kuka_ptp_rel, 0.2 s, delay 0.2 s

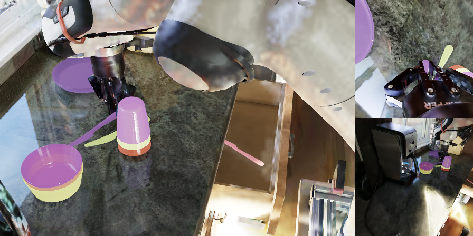R joints 21 44 -54 -101 41 120 -120, 570 -269 225, -7 2 -100, -94 34 7, 21. Camera 188 518 883, 22 -76 -62, -96 -28 0

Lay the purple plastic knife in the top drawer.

PTP_REL {A1 -0.69, A2 -0.95, A3 -2.23, A4 -2.02, A5 0.57, A6 0.12, A7 6.93}
GRIP(0.0)
